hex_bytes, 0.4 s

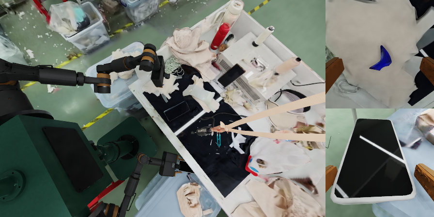R 125 895 -204, 85 48 -23, -22 -8 -97, 72. L -4 701 339, 18 98 -2, -13 0 -99, 72. Camera 1228, 0 98 22, 100 0 0

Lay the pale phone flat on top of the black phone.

7D181481C8698048C816380080080080080080000B
